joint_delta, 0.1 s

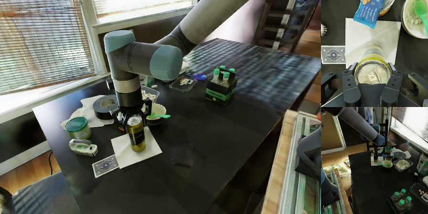R joints -172 -65 110 -135 -90 33, 534 214 127, 0 0 -100, -42 -91 0, 54. Camera 192 498 526, 50 -63 -60, -80 -59 -4

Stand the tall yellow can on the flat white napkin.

R500503501496500500460
